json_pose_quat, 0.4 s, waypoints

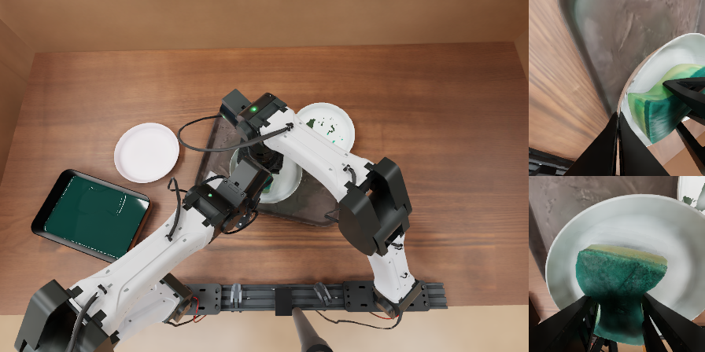R 312 47 94, -3 5 -100, -15 -99 -4, 46. L 231 76 96, 31 -17 -94, 82 -46 35, 3. Camera 61 32 794, 31 1 -95, -2 -100 -1
{"right": {"position": [0.312, 0.047, 0.094], "rotation": [0.022, -0.997, 0.073, 0.019], "gripper": 0.046}, "left": {"position": [0.231, 0.076, 0.096], "rotation": [0.152, 0.848, 0.499, 0.091], "gripper": 0.003}}

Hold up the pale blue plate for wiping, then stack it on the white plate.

{"right": {"position": [0.310, 0.027, 0.088], "rotation": [0.004, -0.982, 0.188, 0.025], "gripper": 0.041}, "left": {"position": [0.229, 0.076, 0.095], "rotation": [0.148, 0.850, 0.497, 0.088], "gripper": 0.000}}
